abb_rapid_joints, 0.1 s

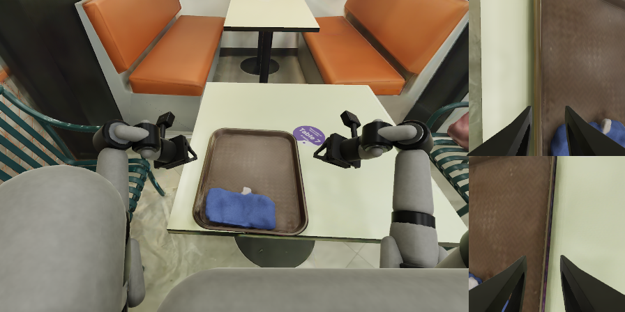R joints 2 8 17 -118 60 89 20, 529 -186 105, 50 42 -76, 2 -88 -48, 30. L joints 1 16 16 -117 64 87 15, 524 194 103, 47 -45 -76, -8 -88 47, 30. Torso joints 592. Base. Camera 63 61 589, 69 1 -72, 0 -100 0
T_ROB_R: MoveAbsJ [1.9,8.0,17.3,-118.2,60.4,89.1,19.7], vmax, fine, tool0;
T_ROB_R: g_MoveTo 30.1;
T_ROB_L: MoveAbsJ [1.2,16.0,15.6,-117.2,63.7,86.7,15.2], vmax, fine, tool0;
T_ROB_L: g_MoveTo 29.6;
Set_torso [592.3];
Set_base [0.0,0.0,0.0];

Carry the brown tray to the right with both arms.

T_ROB_R: g_MoveTo 29.7;
T_ROB_L: g_MoveTo 29.3;
Set_base [9.1,-1.7,0.1];
